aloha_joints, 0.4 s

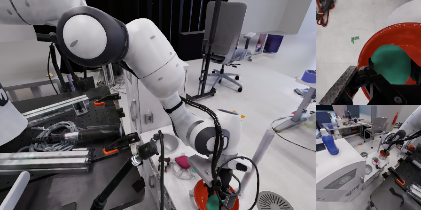R joints -9 92 -14 -57 -11 142 2, 598 -272 72, -17 -34 -93, 1 94 -34, 56. Camera 301 -487 701, 29 78 -55, 94 -34 0
[-0.165, 1.612, -0.252, -0.993, -0.198, 2.484, 0.033, 0.64]

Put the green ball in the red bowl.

[-0.166, 1.608, -0.247, -0.996, -0.197, 2.484, 0.030, 0.18]
